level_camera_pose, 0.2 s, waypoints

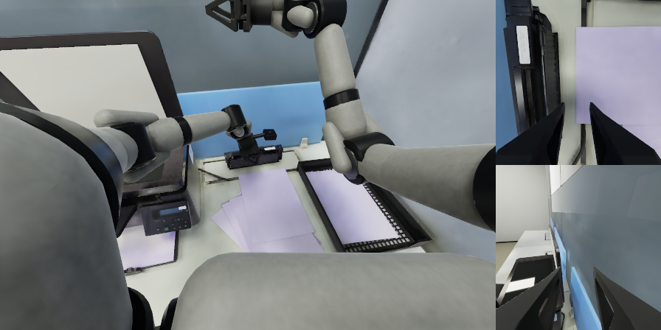R -79 39 539, -99 -1 15, 15 -7 99, 44. L 26 490 503, 33 94 7, 20 0 -98, 34. Base. Camera 577, 0 72 69, 100 0 0
R480510385401499515515493599044 L507623376533594507520500402034 B500500500

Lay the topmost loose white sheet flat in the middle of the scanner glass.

L507624376533594507520500402034
